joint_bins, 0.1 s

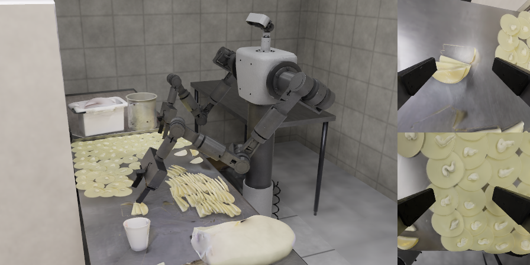R joints 121 -71 -81 -115 22 130 2, 406 -425 62, 29 1 -96, -1 -100 -1, 94. L joints -120 -106 107 -88 5 90 -20, 686 232 74, 50 -18 -85, -4 -98 19, 94. Camera 942 1679 862, -32 -88 -34, -94 34 0

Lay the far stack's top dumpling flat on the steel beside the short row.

128 128 128 128 128 128 128 255 126 128 125 129 130 130 128 255
